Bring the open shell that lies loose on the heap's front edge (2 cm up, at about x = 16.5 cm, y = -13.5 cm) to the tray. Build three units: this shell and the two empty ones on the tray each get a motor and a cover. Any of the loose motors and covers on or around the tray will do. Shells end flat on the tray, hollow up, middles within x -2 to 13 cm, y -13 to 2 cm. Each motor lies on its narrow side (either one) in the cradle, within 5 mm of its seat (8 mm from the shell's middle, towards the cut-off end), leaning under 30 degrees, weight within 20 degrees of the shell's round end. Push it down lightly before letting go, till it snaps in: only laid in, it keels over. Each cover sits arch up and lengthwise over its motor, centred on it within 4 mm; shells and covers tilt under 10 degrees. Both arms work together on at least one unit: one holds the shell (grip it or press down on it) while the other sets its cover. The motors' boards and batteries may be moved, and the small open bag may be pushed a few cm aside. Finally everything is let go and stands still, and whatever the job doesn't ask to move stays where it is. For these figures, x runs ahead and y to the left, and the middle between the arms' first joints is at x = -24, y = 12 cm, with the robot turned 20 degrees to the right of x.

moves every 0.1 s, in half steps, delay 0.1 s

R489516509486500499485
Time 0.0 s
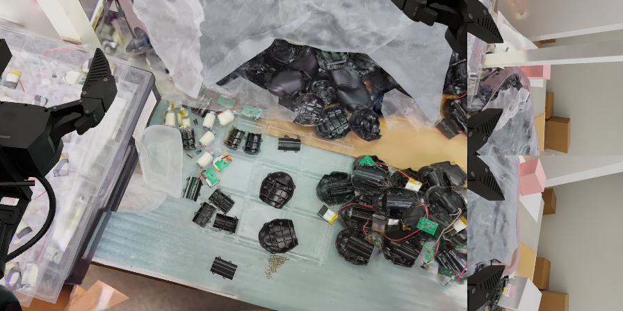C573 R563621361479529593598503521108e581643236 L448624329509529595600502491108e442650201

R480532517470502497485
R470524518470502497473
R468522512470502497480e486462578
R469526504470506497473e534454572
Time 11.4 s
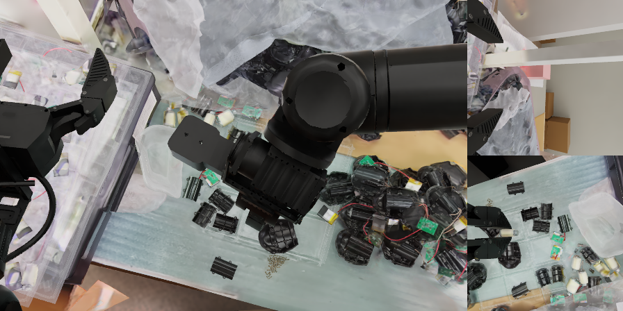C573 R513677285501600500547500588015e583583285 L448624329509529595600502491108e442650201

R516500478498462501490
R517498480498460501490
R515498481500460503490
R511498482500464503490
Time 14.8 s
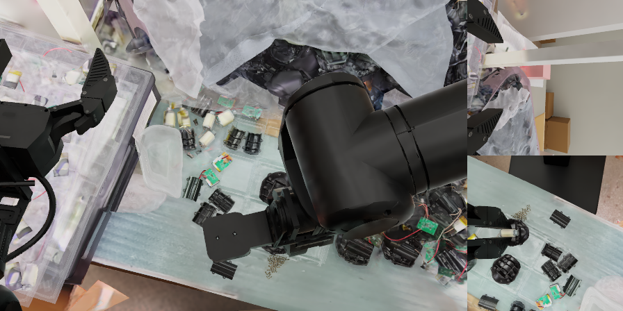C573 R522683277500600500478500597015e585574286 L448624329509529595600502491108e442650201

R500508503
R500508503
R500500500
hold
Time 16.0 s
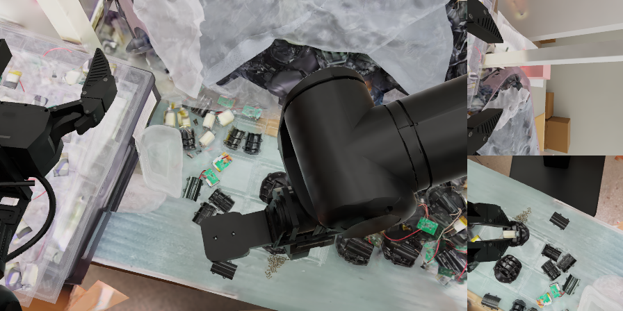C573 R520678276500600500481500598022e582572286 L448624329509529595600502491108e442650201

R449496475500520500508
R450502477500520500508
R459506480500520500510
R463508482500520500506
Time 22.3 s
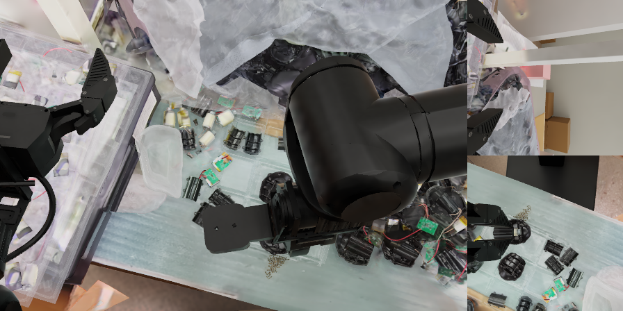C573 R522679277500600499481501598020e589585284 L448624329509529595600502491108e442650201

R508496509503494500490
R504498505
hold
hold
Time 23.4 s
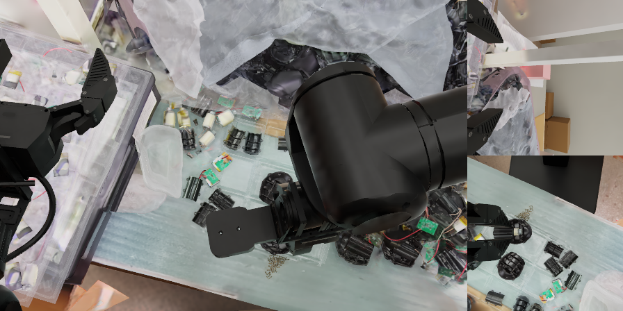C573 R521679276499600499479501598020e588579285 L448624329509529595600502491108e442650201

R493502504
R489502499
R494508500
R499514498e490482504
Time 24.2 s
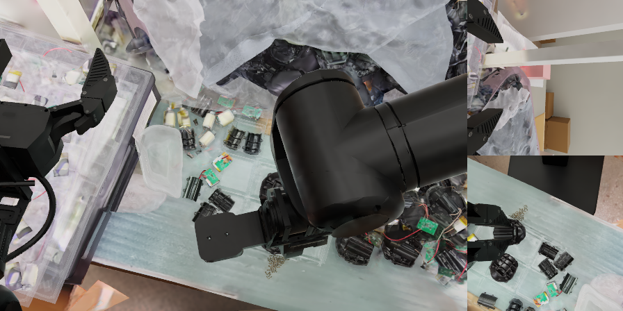C573 R520681277501600500478500598020e583574286 L448624329509529595600502491108e442650201

R499508498
R499508498
R500500500
hold
R500498500
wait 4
R500500497500500500514
R500498497500500500508
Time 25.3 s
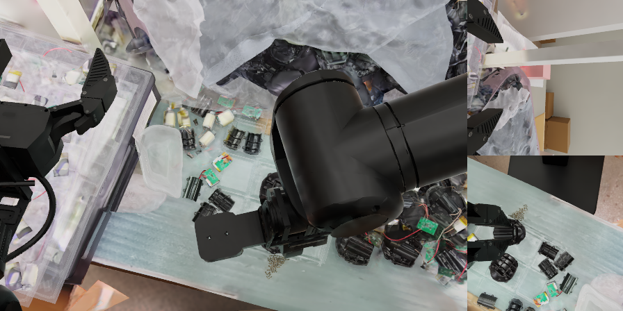C573 R520682277501600500478500598021e583574286 L448624329509529595600502491108e442650201

R500488500500500500507
R500478503
R494476508500510500500
R492478512498518501500e493474501
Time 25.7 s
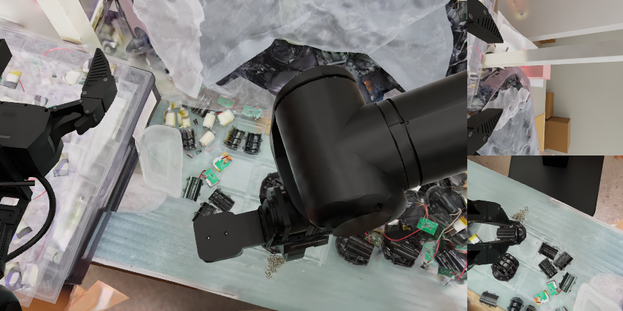C573 R520678277501600499481501598028e583572286 L448624329509529595600502491108e442650201

R486486520497528500500e489480502
R484492527499536498500
R481498527497540500500
R481500524497538500500
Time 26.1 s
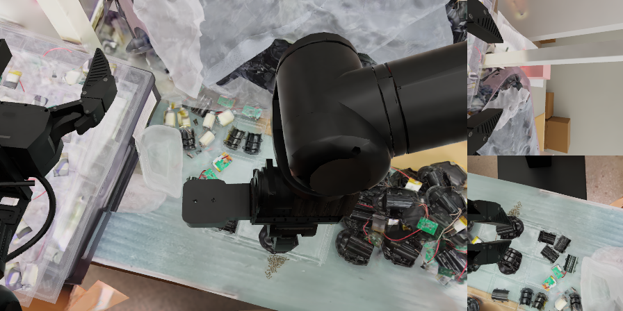C573 R517676281500600497505503600028e581570286 L448624329509529595600502491108e442650201

R484502524497538500500
R484504524497538500500
R486504526498538501500
R484504524498538501500e503518500
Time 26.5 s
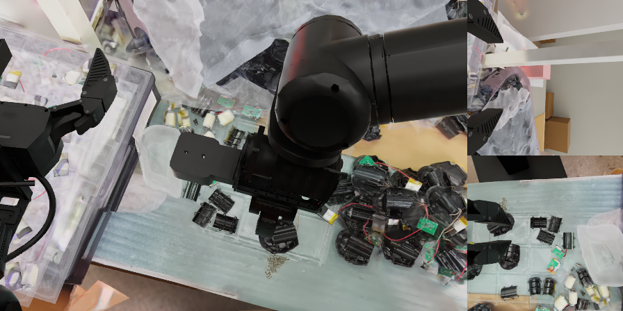C573 R513676285498600495532505595028e579571287 L448624329509529595600502491108e442650201

R484504524496540501500e504522499
R483504523494540502500
R484504524497540503500
R487506525498540501500
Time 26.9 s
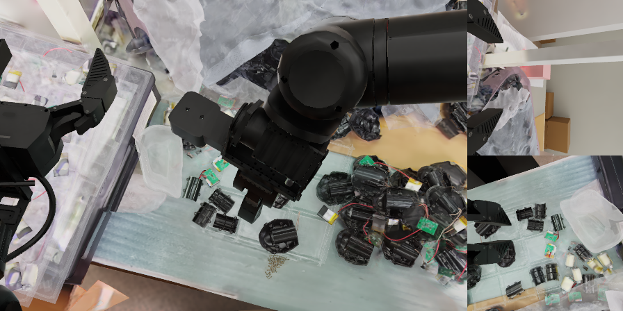C573 R509676290495600493557509581028e580573287 L448624329509529595600502491108e442650201

R489506523498538501500
R487506522497538503500
R487506522497540503500e516528497
R489506523497540503500e514532495
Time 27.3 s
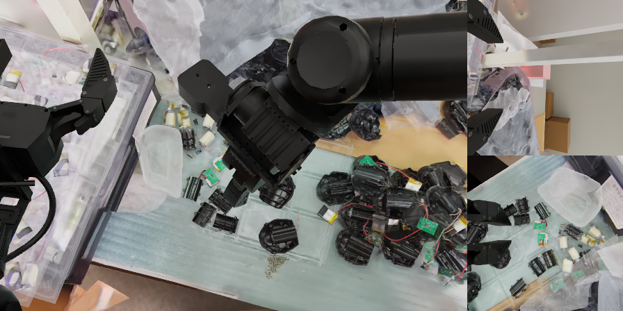C573 R506677294492599494578510562028e582576286 L448624329509529595600502491108e442650201

R485504519495540504500
R484504522497538503500
R484504522497538503500
R487504522497540503500
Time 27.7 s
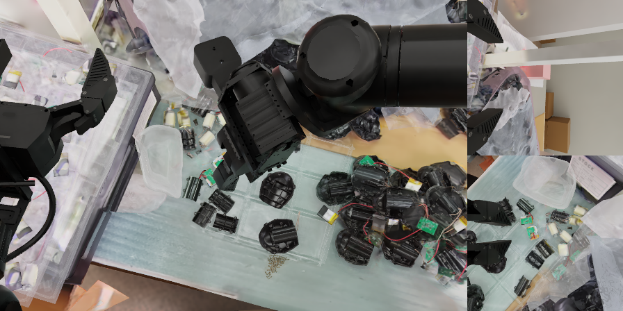C573 R502677299487599495592514537028e584581285 L448624329509529595600502491108e442650201

R489504521500538503500e515536492
R486504518500538503500e513542491
R482506513497538505500
R482504516497538505500
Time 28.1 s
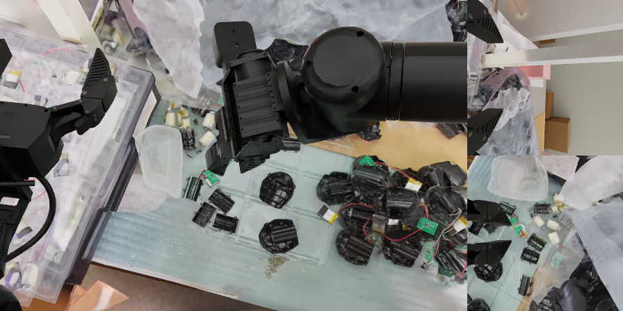C573 R498678304484599499598516510028e586587284 L448624329509529595600502491108e442650201

R486504518498538504500
R485504516500538503500e501544489
R485504516500538503500e497550487
R481506512497538505500
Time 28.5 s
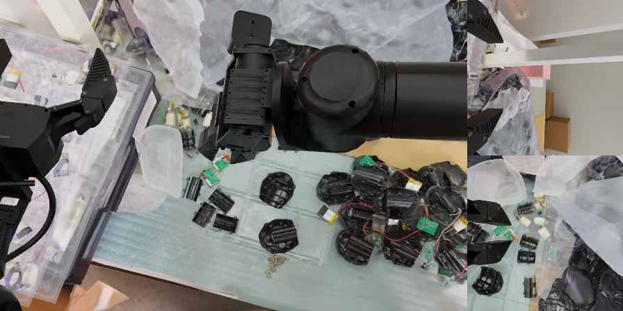C573 R495678309482598505597519482028e585592283 L448624329509529595600502491108e442650201

R481504512498536504500
R482504510500534503500
R487504503500520503500e491528492
R490502501500518503500e492526491
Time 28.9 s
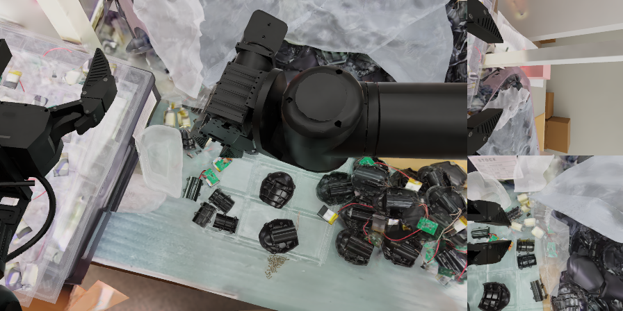C573 R493678312481598509590521462028e583597282 L448624329509529595600502491108e442650201

R491504505500526503500
R489502502498524501500
R489502502498526501500
R490502506500530503500
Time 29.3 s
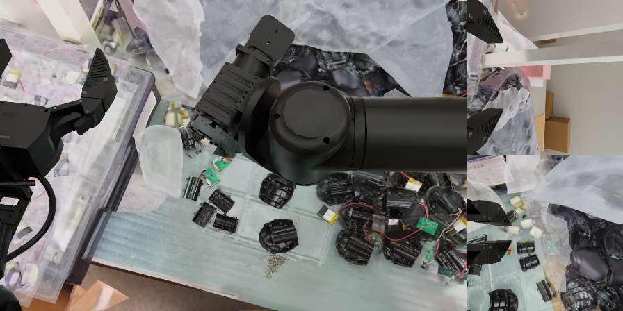C573 R491678314481597514580523445028e580602280 L448624329509529595600502491108e442650201

R491504502500522503500
R495504497498508501500
R499502496
hold
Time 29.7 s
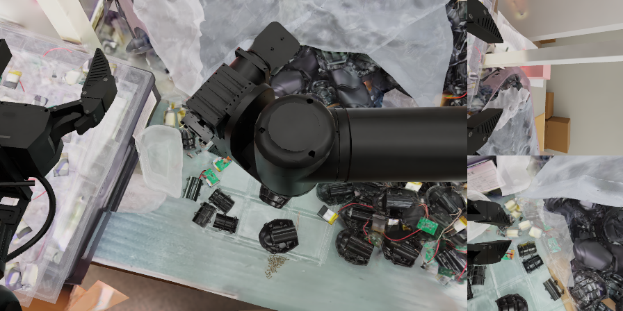C573 R490678315481597516574525438028e578603280 L448624329509529595600502491108e442650201

R503502497
R503502497
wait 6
R497514503502504499496
R497528505502506499500
R494530502
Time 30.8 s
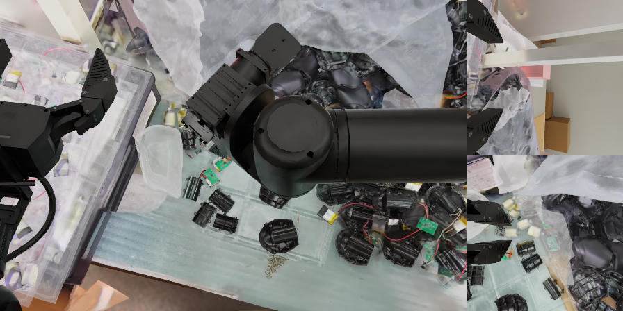C573 R490680315482597516573524436026e578604280 L448624329509529595600502491108e442650201

R497524503
R494514502
R496510501
R496504501500500500475
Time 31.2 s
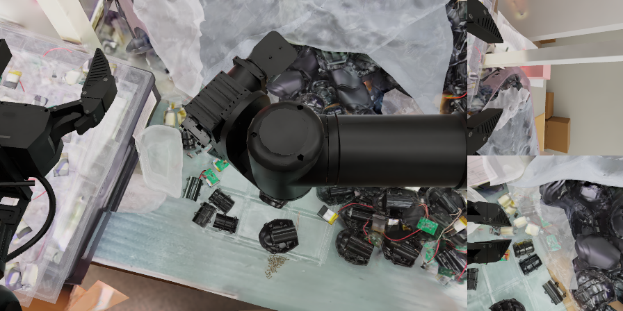C573 R489684316482597516573524435025e576606279 L448624329509529595600502491108e442650201

R497502500500500500475
R499502498500500500484
R499502498500500500485
R499502498500500500485
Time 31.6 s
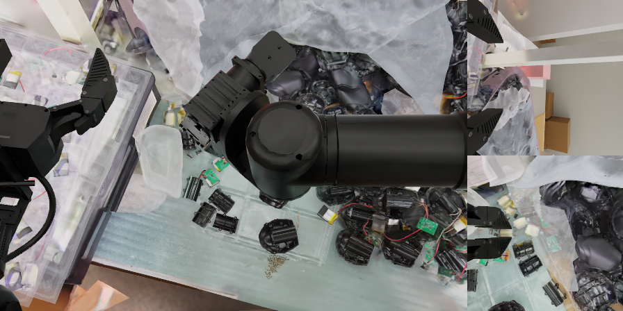C573 R489684316482597516572524435015e576606279 L448624329509529595600502491108e442650201

R499502498500500500485
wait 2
R503484495
R506468492
R524456485499496498490
R540456476500494497490
R549472471500494497490
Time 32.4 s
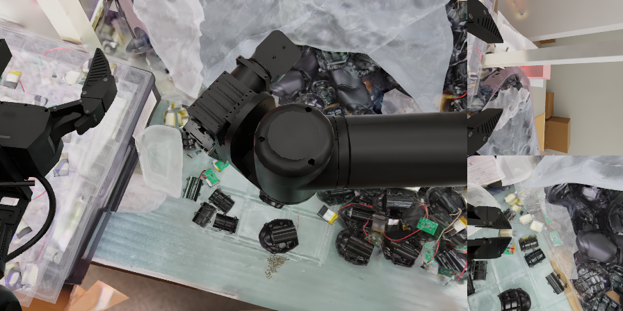C573 R493678311483598514574522437015e581604279 L448624329509529595600502491108e442650201

R549488468499494498490
R547496469497494497490
R546498470497494497490
R540498473499492496490e537478500
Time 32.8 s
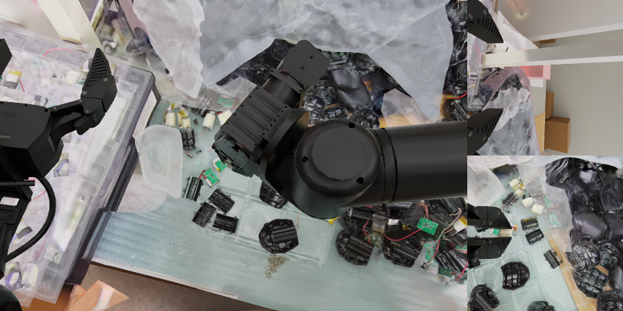C573 R502677304484598512578519440015e590602279 L448624329509529595600502491108e442650201

R537498475499492496490e531476502
R531494484500494497490
R531496484499494498490
R528496483497492497490
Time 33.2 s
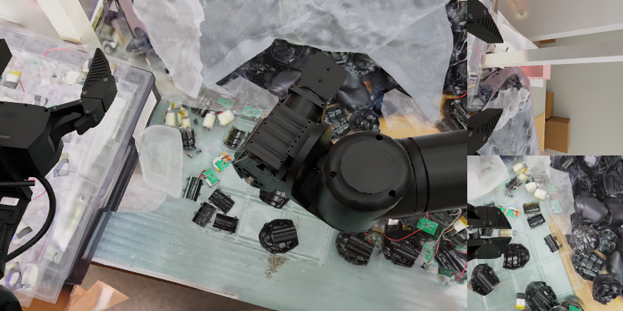C573 R509678298486599509581516444015e595599278 L448624329509529595600502491108e442650201

R525496486499494496490
R521496487500494497490
R519498488500494497490e513478502
R513496497e507478505
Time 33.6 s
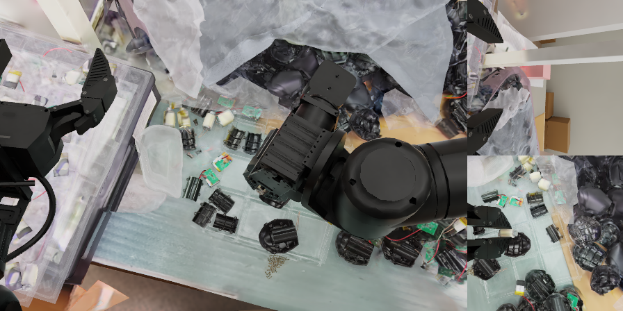C573 R513679294488599507584513448015e599598277 L448624329509529595600502491108e442650201

R511494501500496497490
R511496498500494497490
R511496498
R513494497499496498490
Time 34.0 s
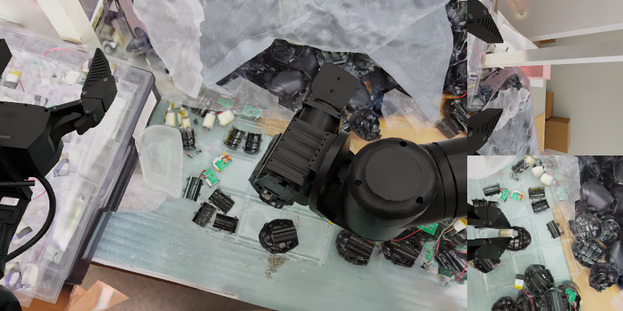C573 R515678293490599506586512451015e600595278 L448624329509529595600502491108e442650201

R514496495497494497490
R510496499
R505496503
R503494503
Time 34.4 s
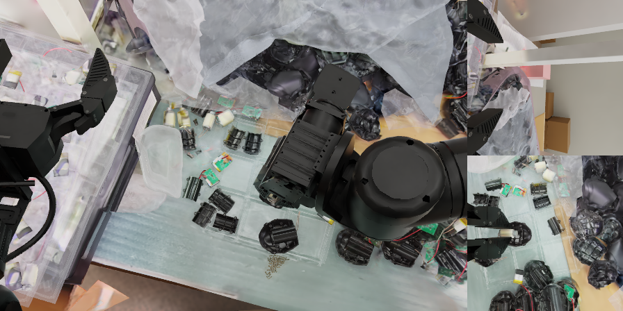C573 R517678292491600504588510453015e601595277 L448624329509529595600502491108e442650201

R501494504
R501496504
R501496504
R501496504
R500496503
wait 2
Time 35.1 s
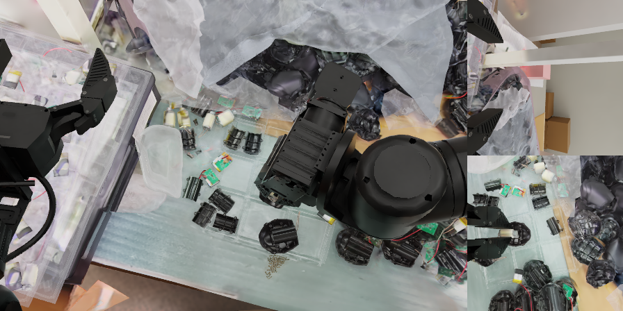C573 R517678292491599505588510453015e601595277 L448624329509529595600502491108e442650201

hold
R501506502
R503512500
R503516500
R503518500
R501518502
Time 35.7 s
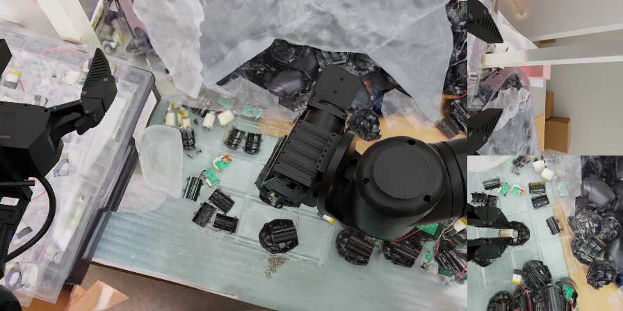C573 R517680293491599505588510453015e601595277 L448624329509529595600502491108e442650201

R500516500
R499512498
R497510497
R497510497
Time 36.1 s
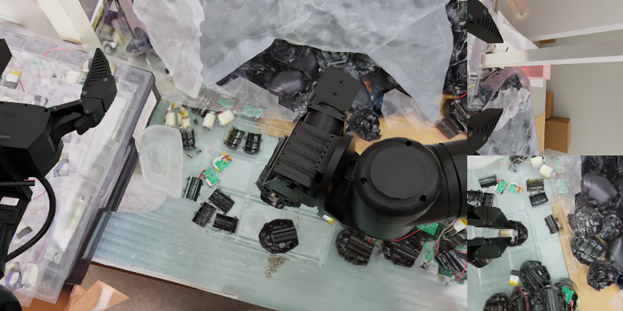C573 R518682293491599505587510453015e601596277 L448624329509529595600502491108e442650201

R499510496
R500512497
R500512497
R500510497
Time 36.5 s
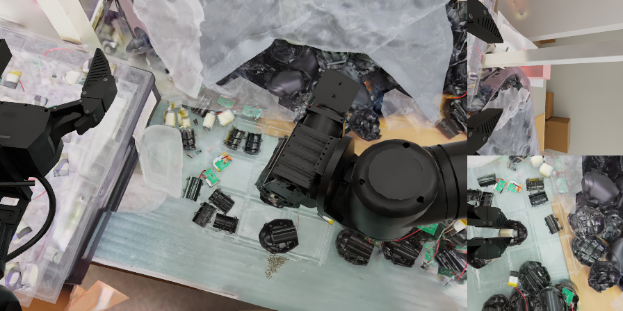C573 R517683293491599505587510453015e601596277 L448624329509529595600502491108e442650201

R500500500
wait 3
R500500500500500500514
R500500500500500500507
R500494500500500500505
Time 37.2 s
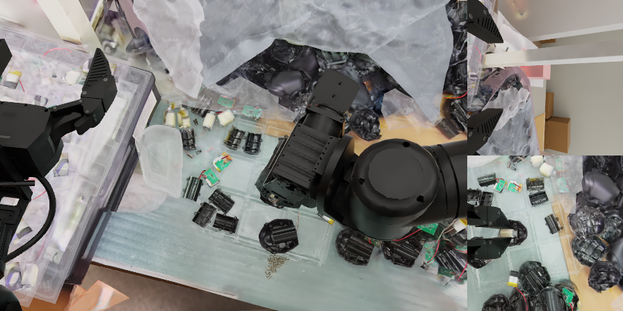C573 R517683293491599505588510453021e601596277 L448624329509529595600502491108e442650201

R502486499
R500482500
R501484502
R501486504500494500500
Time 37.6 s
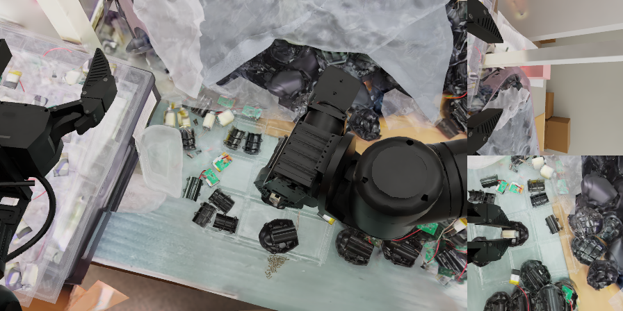C573 R518681293491600505588510453021e601595277 L448624329509529595600502491108e442650201

R502486506500488500500
R503488513502478499500
R505492517502466499500
R506496519502462499507
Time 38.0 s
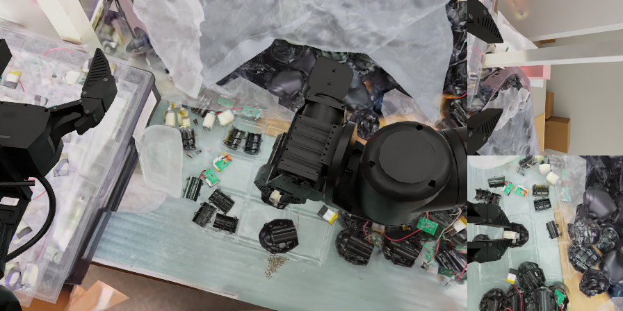C573 R517678294491600503595510470021e602592278 L448624329509529595600502491108e442650201

R507496520500464497507
R506498519500464497508
R503498521502462499505
R503500519502462499500
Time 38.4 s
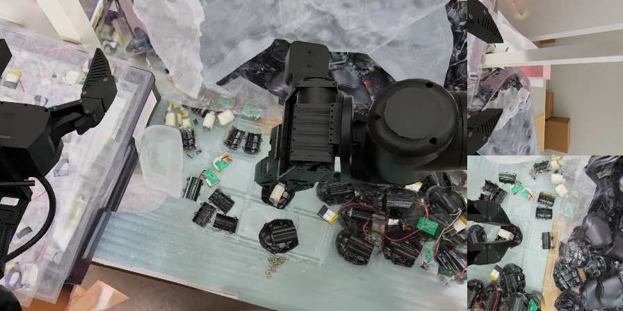C573 R519678297492600500600508498029e602587279 L448624329509529595600502491108e442650201

R502500520502464499500e485496508
R500500518500462497500e483498507
R498500515500462500500
R499500517502462499500
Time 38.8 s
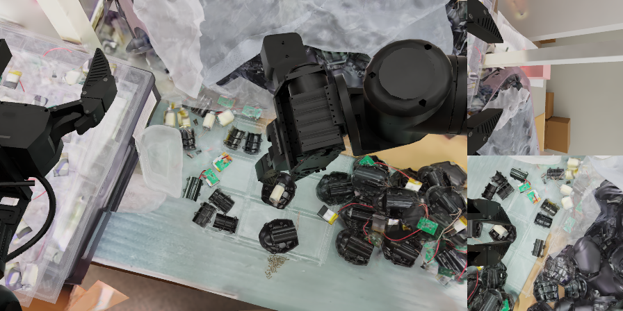C573 R519678300493600498596507526030e599585281 L448624329509529595600502491108e442650201

R503502519503462497500
R499502517502462499500
R500502516500462497500
R502500517502462499500
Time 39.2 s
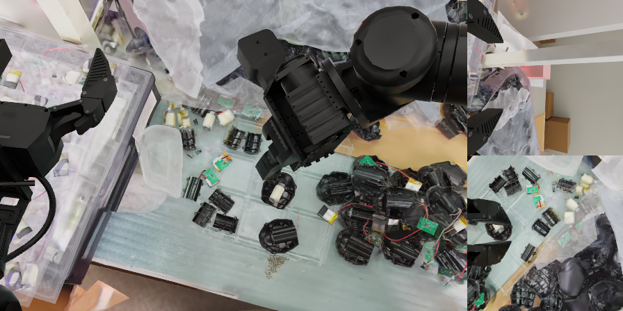C573 R520678303495600497585506552030e593582283 L448624329509529595600502491108e442650201

R502500517502462499500
R500500518503462497500
R496500517502462499500
R496500514502462499500e473506505
